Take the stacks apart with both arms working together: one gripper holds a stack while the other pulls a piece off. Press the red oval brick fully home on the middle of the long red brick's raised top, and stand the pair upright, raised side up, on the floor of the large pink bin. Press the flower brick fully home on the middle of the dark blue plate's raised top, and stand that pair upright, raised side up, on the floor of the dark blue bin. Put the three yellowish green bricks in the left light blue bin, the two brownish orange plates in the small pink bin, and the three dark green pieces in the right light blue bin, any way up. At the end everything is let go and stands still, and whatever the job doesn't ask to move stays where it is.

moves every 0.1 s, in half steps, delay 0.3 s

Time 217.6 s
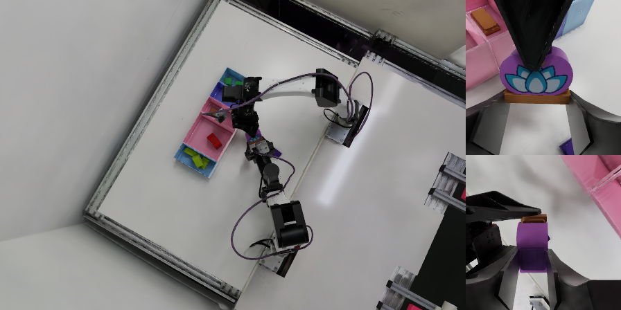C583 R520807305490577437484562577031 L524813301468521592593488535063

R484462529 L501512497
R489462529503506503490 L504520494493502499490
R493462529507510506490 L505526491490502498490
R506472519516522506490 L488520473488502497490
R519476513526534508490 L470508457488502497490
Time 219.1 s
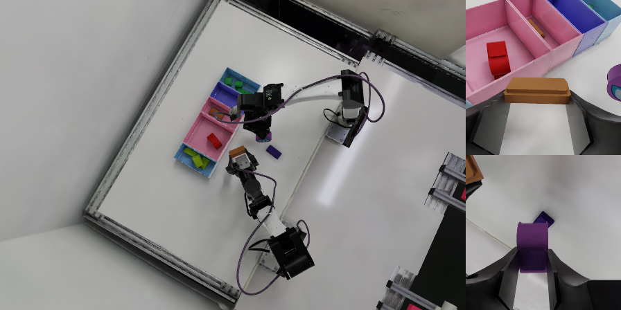C583 R531803303480590462513541590031 L504801285463521591591486540063

R512494508543554518490 L514504498497512503490
R509494511543558518490 L519504503499510503490
R513494514545558517490 L514498502500508504490
R511492515546560519490 L510496502502506505490
R514496516543556518490 L510496502502506505490
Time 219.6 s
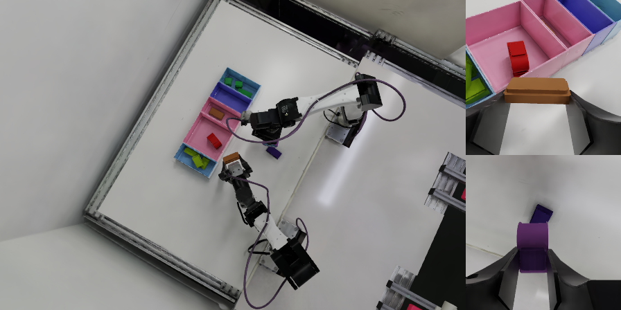C583 R538804298474595484530523593031 L500800280465523591591486539063

R520502520541554514490 L507496501
R513508525532544514490 L503494501
R503512527525534513490 L499490503
R498516529521524513490 L499490503
R492514527518516512490 L498494501
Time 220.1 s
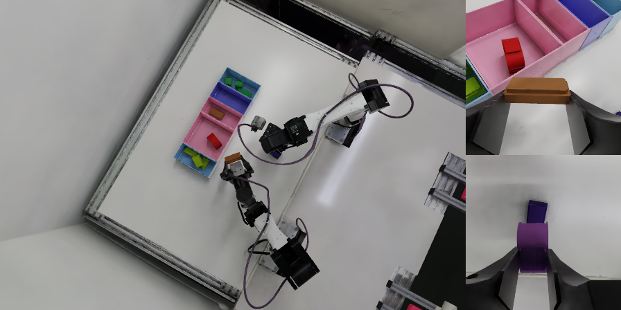C583 R544806293470595512553506585031 L502801280468523592592487536063

R488508523516512511490
R482506519512508512490
R481508517512508512490
R483514516512506512490
R484516514514506511490
